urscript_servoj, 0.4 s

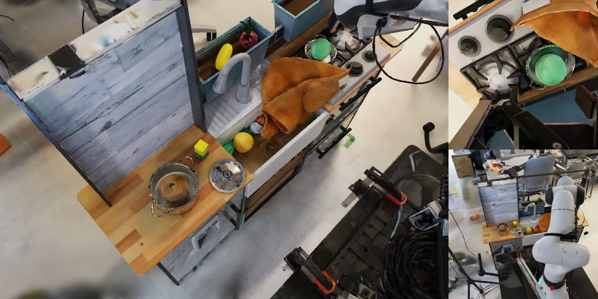R joints -20 56 -13 -81 22 153 -16, 679 -400 181, 26 -14 -96, 46 89 0, 72. Camera 345 360 944, 34 -30 -89, -67 -74 0
servoj([-0.3453, 0.9856, -0.2294, -1.4181, 0.3757, 2.6725, -0.2771])
rq_move(48)

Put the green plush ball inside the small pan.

servoj([-0.3555, 0.8184, -0.2134, -1.7081, 0.4027, 2.7830, -0.3471])
rq_move(49)
